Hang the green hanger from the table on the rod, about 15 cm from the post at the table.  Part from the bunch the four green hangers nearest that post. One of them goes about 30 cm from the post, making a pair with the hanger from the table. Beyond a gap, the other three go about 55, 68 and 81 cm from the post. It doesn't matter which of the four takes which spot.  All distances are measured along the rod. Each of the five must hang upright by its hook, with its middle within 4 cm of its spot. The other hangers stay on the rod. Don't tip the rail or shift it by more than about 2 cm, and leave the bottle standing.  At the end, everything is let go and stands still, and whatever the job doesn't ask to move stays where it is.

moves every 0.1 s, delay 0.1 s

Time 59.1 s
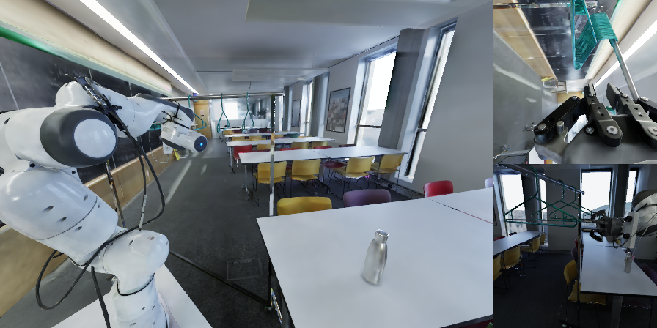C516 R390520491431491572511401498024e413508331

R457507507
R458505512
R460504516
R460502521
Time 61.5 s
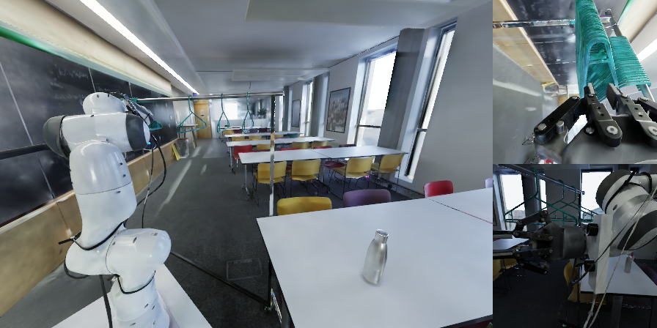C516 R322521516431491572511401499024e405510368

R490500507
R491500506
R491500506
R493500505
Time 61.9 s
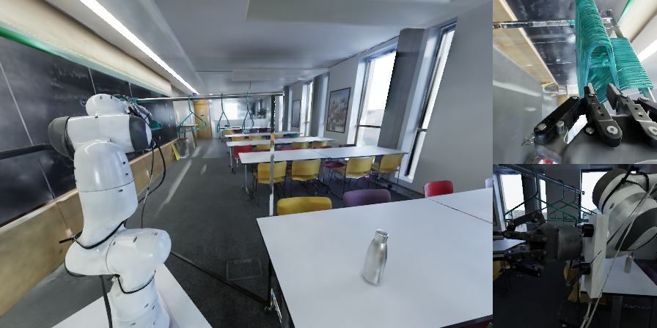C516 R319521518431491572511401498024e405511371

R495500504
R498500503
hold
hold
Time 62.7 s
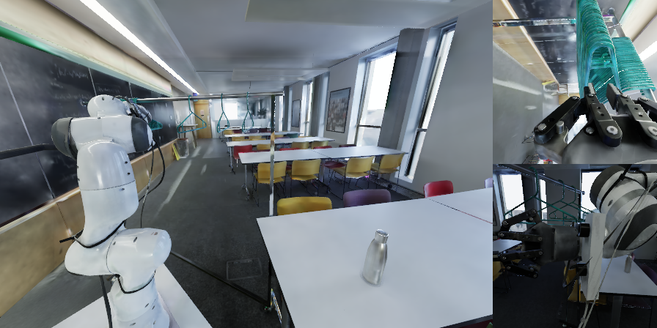C516 R317521519432492573510400499024e404512373

hold
hold
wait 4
R491501504
R481502508
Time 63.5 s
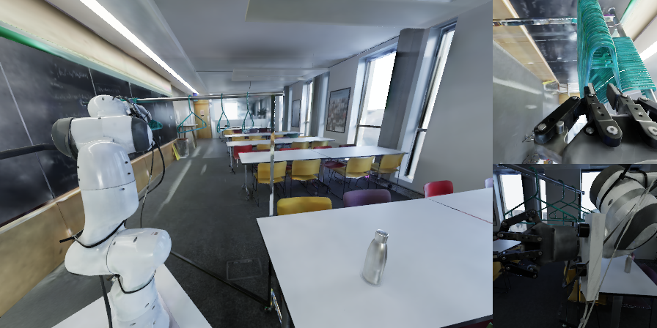C516 R317521519432493573509400499024e404512374

R473503511
R468504513
R471503513
R474502512
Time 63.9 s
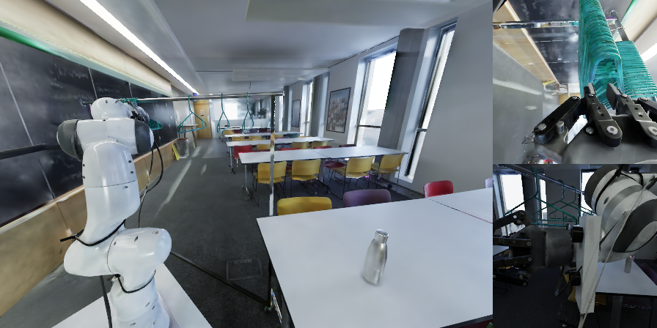C516 R309522521432493573509400499024e402514378

R479500511
R481498509
R487497507
R493497505
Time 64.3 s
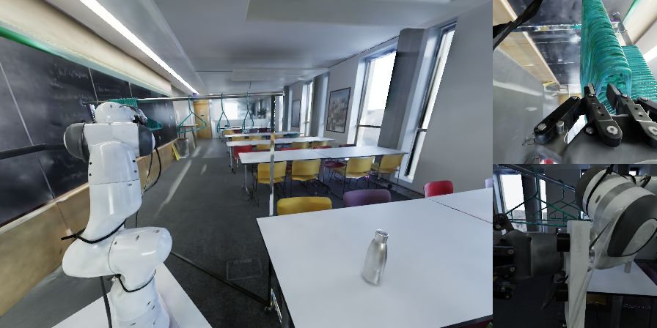C516 R303523523432493573509400499024e400517383

R498498504
R500498503
R501498502
R500498501
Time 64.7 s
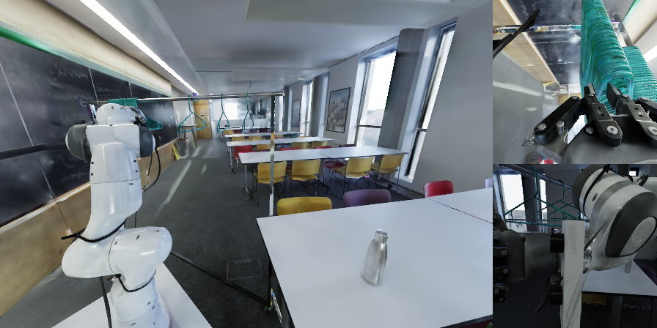C516 R302523523432493573510400499024e399518385

R500499501500500500476
R500500501500500500476
R500501500500500500479
R500501500500500500488
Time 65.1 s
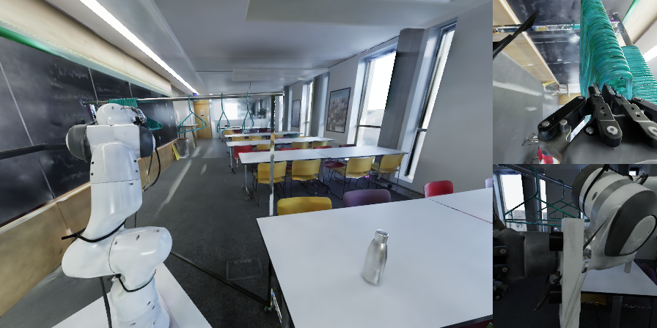C516 R302522524432493573510400499008e399518385

R500500500500500500492
R500500500500500500492
R500500500500500500492
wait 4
R503494498
R507488496
R510482494
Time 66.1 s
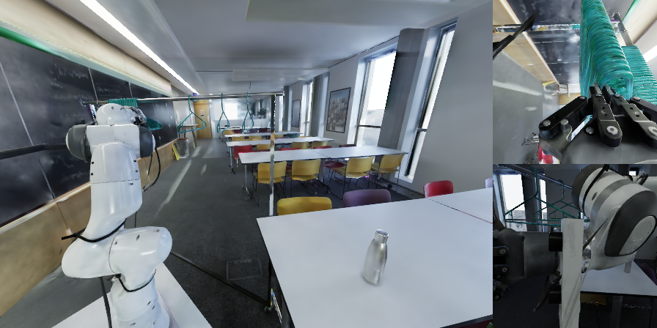C516 R302522524432493573509400499008e399518385

R512477492
R511480492
R509485492
R506491493
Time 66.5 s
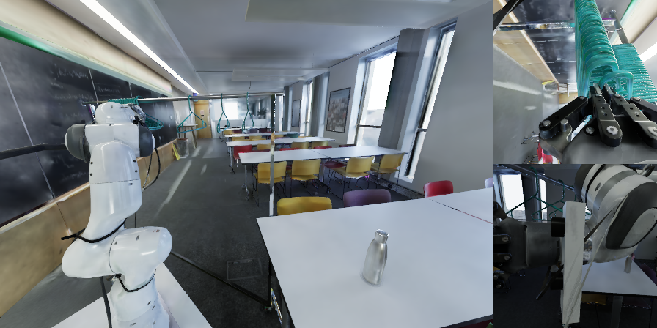C516 R304517523433492574510401499008e399518384

R504495494
R503497494
R503497494
R503497494
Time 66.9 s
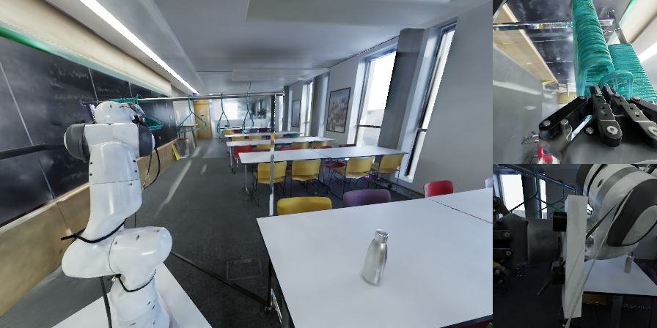C516 R305517523433492574510401499008e399517383

R503499494
R502500495
R501502496
R500502497
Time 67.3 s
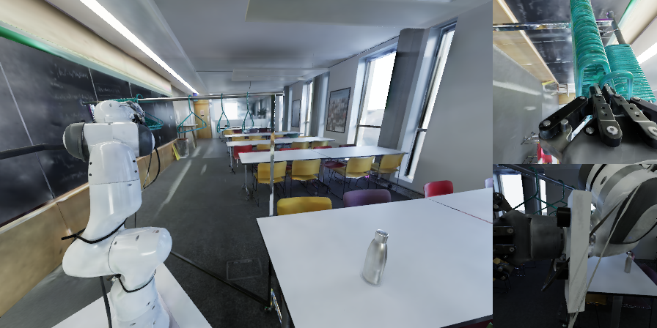C516 R305516522432493573510400499008e400517382

hold
hold
hold
R500498502
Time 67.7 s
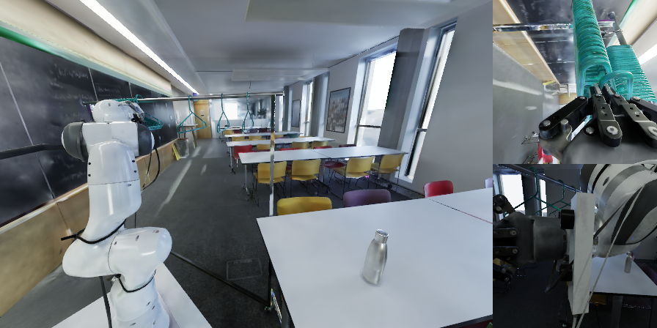C516 R306517522432493573509400499008e400516381

R500498501
R499498501
R499498501
hold
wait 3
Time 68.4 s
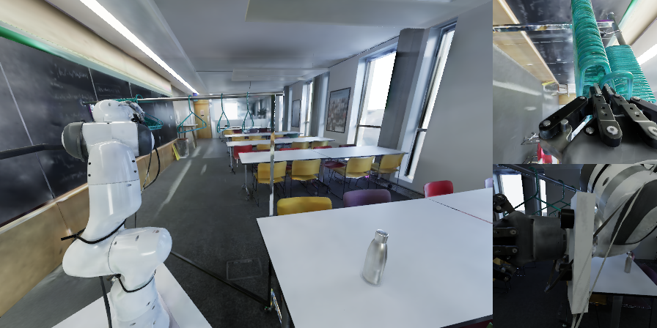C516 R305516521432493573509400499008e400516381

hold
R510496497
R521493494
R534492490
R543494485
R543497482
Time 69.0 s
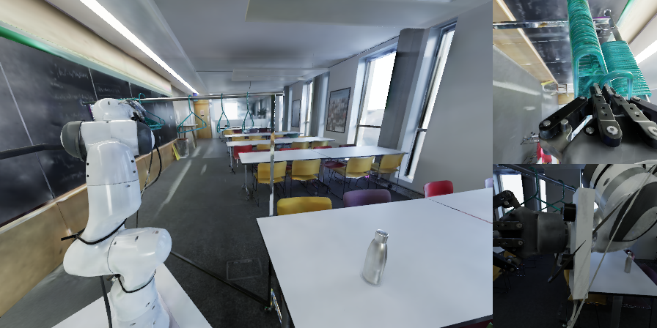C516 R313513522433491573511401498008e402514378

R545501480
R546503480
R545505481
R547505482
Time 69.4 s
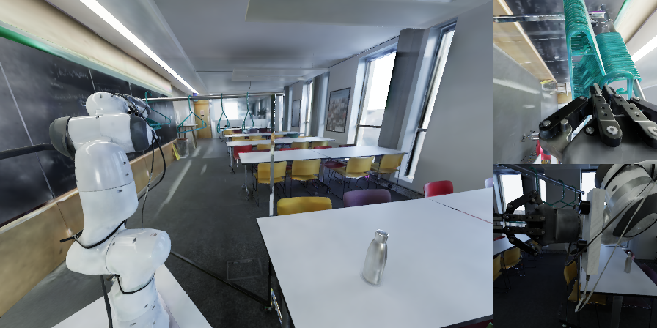C516 R326512519433491573511401498008e406510369

R548505482
R545504482
R546503482
R546502482
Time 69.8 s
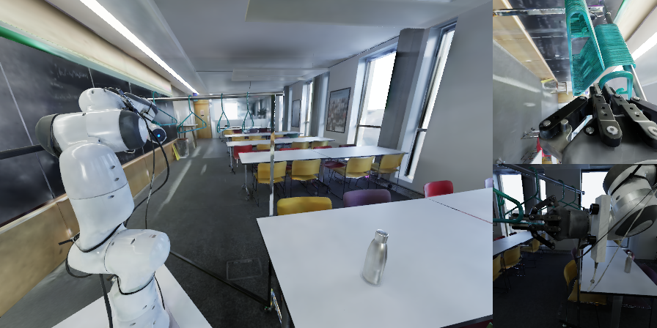C516 R340513517433492573510401498008e408508361

R544502483
R545502484
R545503484
R543503485
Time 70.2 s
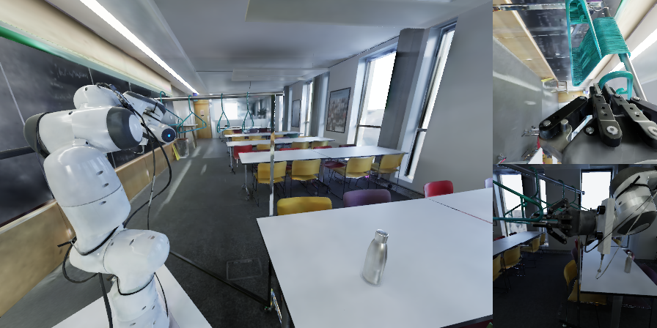C516 R352513515433492573510401499008e409507355

R529502488
R523506492
R517510495
R516512497
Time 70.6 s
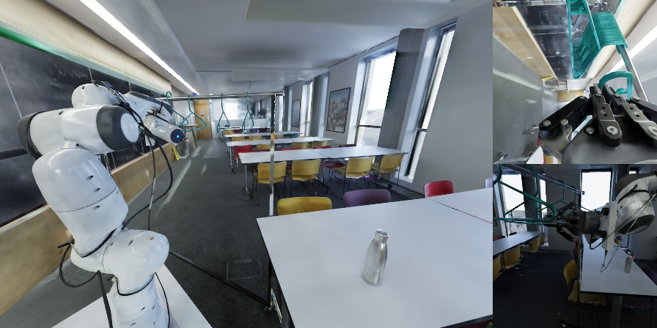C516 R363515513433492573510401499008e410507351

R516511498
R515508499
R511505499
R507504499
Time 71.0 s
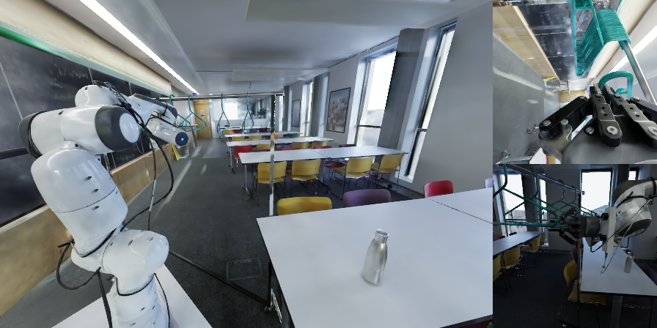C516 R368519513432493573511401500008e410507351

R504505499
R503506500
R503507501502500498492
R503506502502500498492
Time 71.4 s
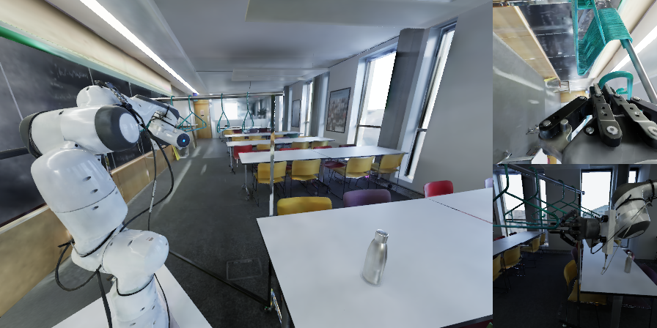C516 R368521513432493573511401501008e410507351

R503505502502501498516
R503504502502501498516
R502503502502501498515
R502502503502501499507
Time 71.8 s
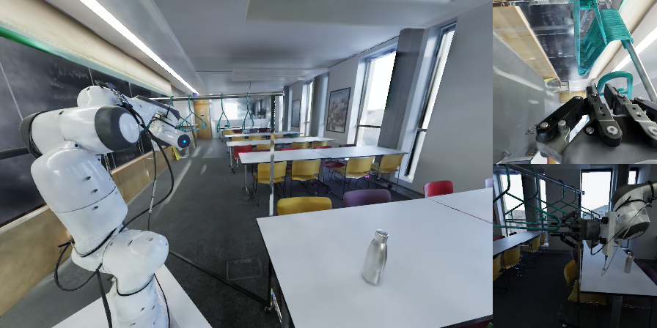C516 R368522512432493573510401500021e411507351

R502501503
R502501503
R502500503
R502500503
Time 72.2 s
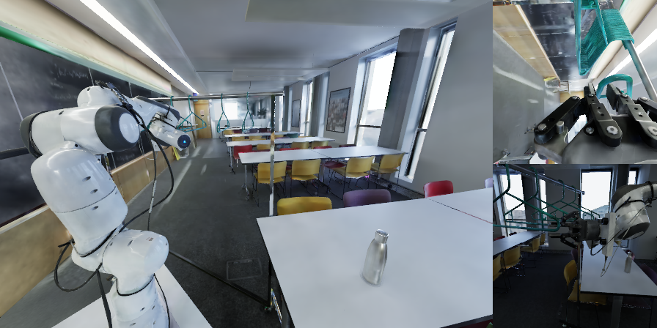C516 R369522512432493573509400499024e411507351

R501499502
R501500502
hold
hold
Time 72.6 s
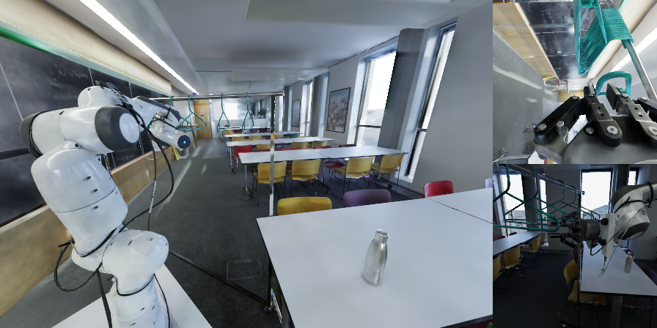C516 R369522513432493573509400498024e411507351

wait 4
R504499491
R509499482
R507499467
R502499453
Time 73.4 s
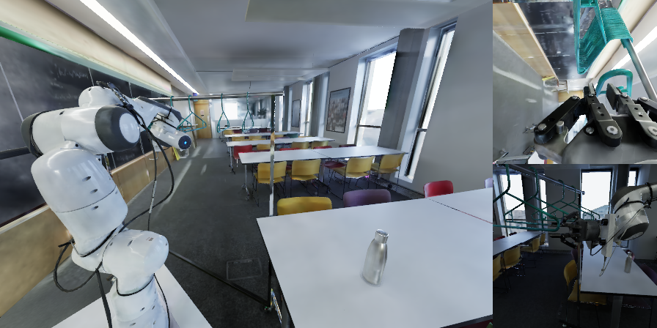C516 R371522512432492573510401498024e410507349

R497499449
R484499449
R473500452
R470502460
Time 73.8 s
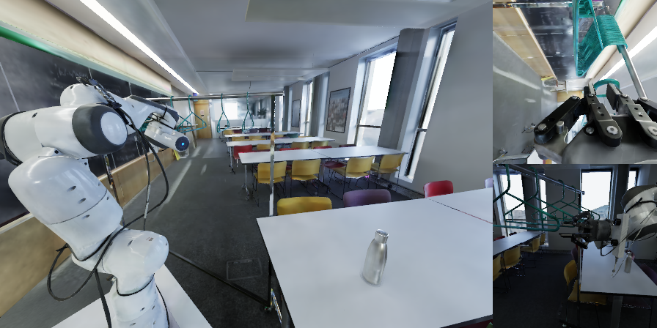C516 R368521501432491573510401497024e409507340

R465503476
R462504491
R462504500
R460503511
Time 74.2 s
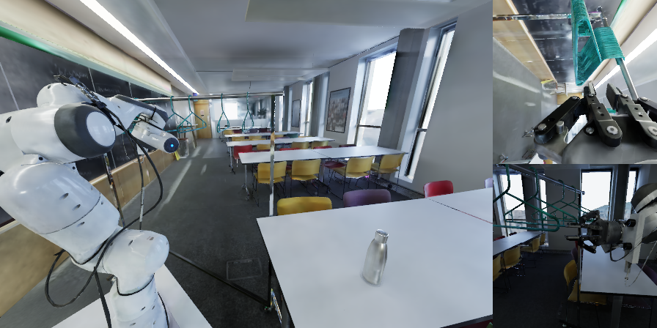C516 R359521495431491572511401497024e407508335

R460500520
R462499525
R461500531
R460500534
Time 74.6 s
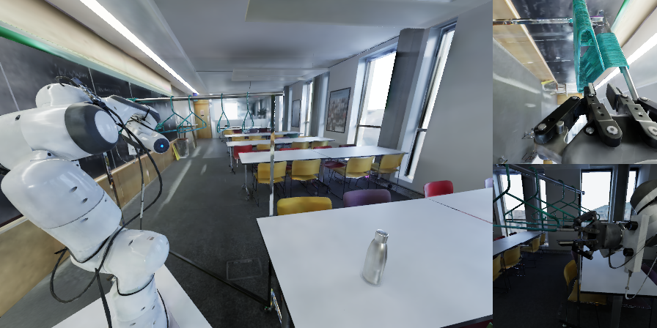C516 R346522498431491572510401497024e406507340

R462500533
R461499534
R459498535
R462498533
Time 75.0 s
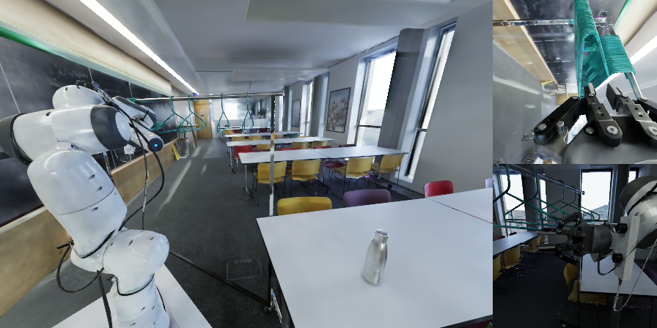C516 R335522505431491572510401497024e406507351

R462498532
R465498529
R469498527
R473498523
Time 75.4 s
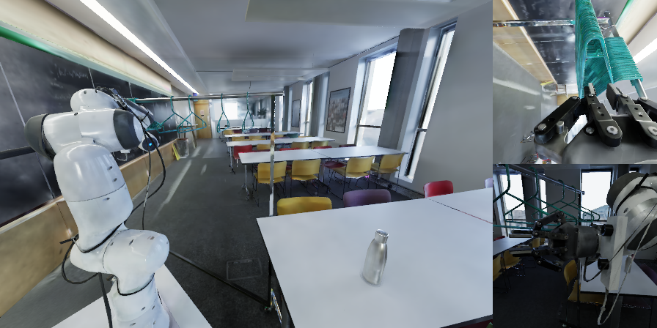C516 R325522512431491572510401497024e406509362

R479499519
R482499516
R484499513
R485498510
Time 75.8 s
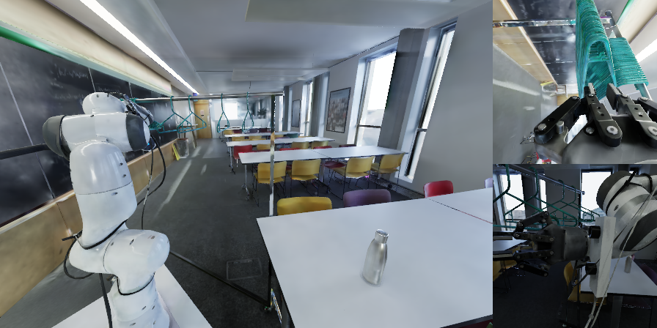C516 R321522516432491572511401497024e405510369

R486498509
R487499508
R487499508
R488500507
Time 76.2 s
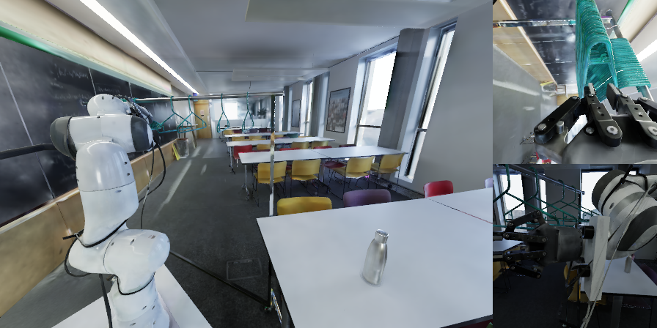C516 R318521518432491572511401497024e405511372

R490500506
R492500504
R494500503
R495500502
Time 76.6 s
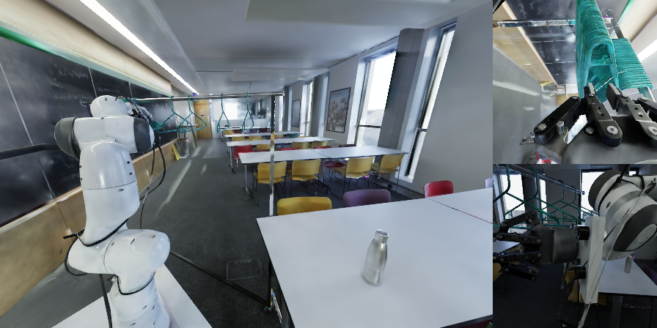C516 R317521519432491572511401497024e405512374

R495499501
R495500500
R495499500
R497500500
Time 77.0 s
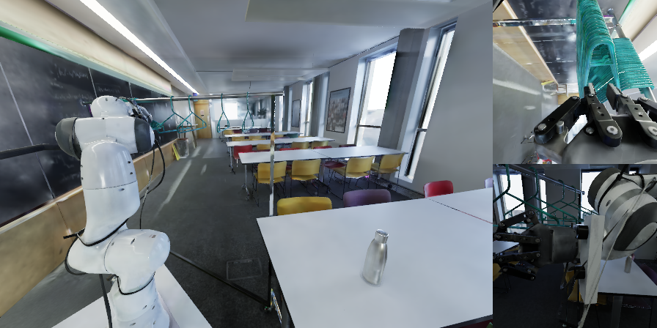C516 R316521519432492573510401498024e405512374

hold
hold
hold
hold
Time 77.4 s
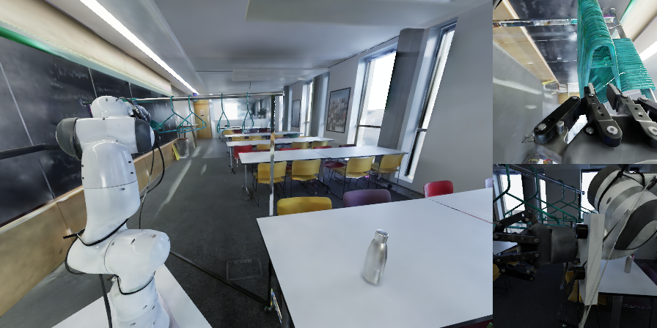C516 R315521519432492573510400499024e404513375

hold
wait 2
R491500503
R481501507
R472502511
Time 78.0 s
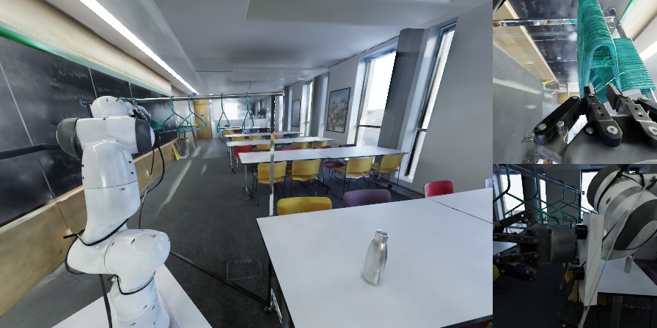C516 R314521520433492574510400498024e404513377

R466504514
R468504514
R472503514
R477501512
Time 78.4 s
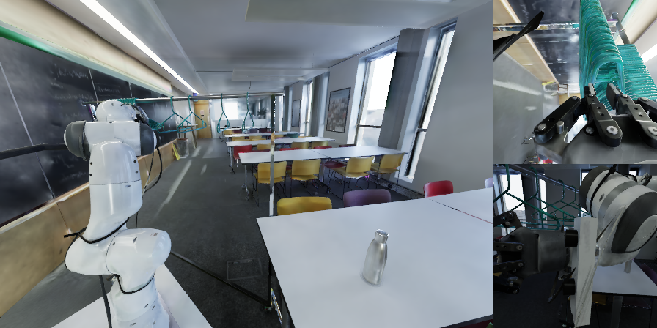C516 R305522521432493573509400499024e402516382

R481499511
R487498508
R493498506
R498498505
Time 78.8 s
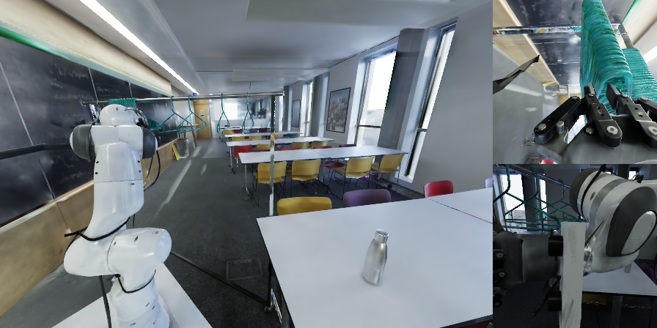C516 R299523523432493573510400499024e400519387

R500498504
R501498503
R500499502
R500499501500500499476
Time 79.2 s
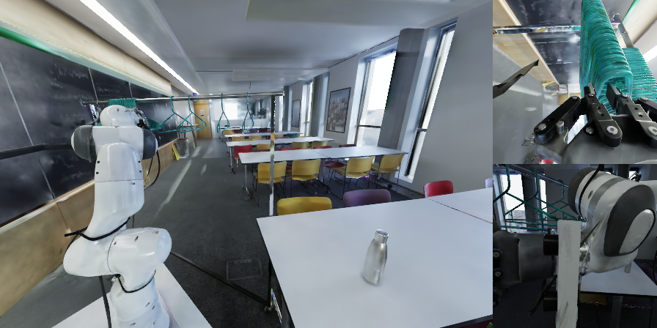C516 R300522524432492573510400499024e399520387

R499500500500500499476
R500500500500500500479
R500500500500500500488
R500500500500499500492
